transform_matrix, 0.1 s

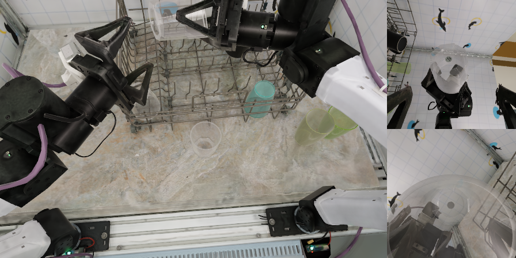R 311 -24 377, 28 96 -4, 56 -20 -80, 81. L 257 65 377, 80 -60 9, 1 17 98, 96. Camera -48 -4 686, 44 -4 -90, -8 -100 0
right matrix: 0.778 0.562 0.281 0.311 -0.202 -0.200 0.959 -0.024 0.595 -0.802 -0.042 0.377; gripper: 0.081
left matrix: 0.603 0.014 0.798 0.257 0.784 0.173 -0.596 0.065 -0.146 0.985 0.093 0.377; gripper: 0.096

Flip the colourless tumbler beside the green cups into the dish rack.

right matrix: 0.737 0.625 0.256 0.307 -0.205 -0.154 0.967 -0.020 0.644 -0.765 0.014 0.397; gripper: 0.061
left matrix: 0.605 0.014 0.796 0.256 0.781 0.183 -0.597 0.066 -0.154 0.983 0.100 0.379
